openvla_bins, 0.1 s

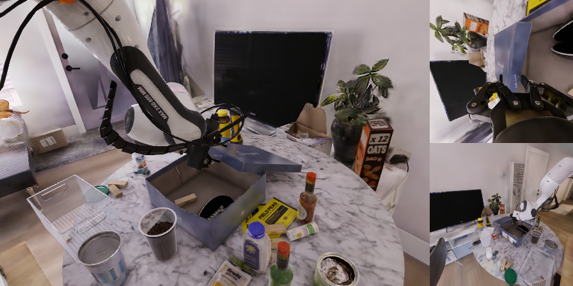R 19 34 810, 67 26 69, -38 92 2, 54. Camera 578, -7 -88 -47

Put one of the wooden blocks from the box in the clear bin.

118 125 118 128 130 131 157
